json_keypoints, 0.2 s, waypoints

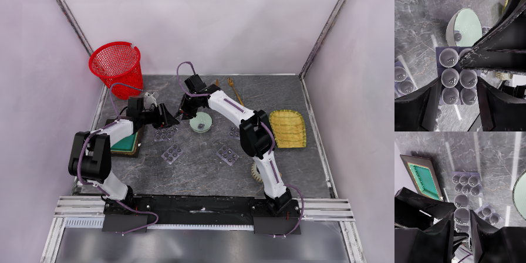R 384 101 124, 22 59 -78, -15 -77 -62, 22. L 354 126 115, 44 -75 -49, -21 -62 76, 50. Camera -170 -23 956, 49 4 -87, 2 -100 -4
{"right": {"points": [357.7, 31.2, 217.1, 387.6, 117.6, 136.6, 381.1, 85.3, 110.6]}, "left": {"points": [301.1, 216.3, 173.6, 346.4, 104.5, 141.2, 360.8, 147.4, 88.1]}}

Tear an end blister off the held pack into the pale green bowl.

{"right": {"points": [363.9, 29.0, 218.0, 393.0, 114.5, 136.8, 387.7, 86.6, 113.8]}, "left": {"points": [302.0, 217.1, 173.3, 347.1, 107.0, 138.2, 360.3, 145.5, 90.5]}}
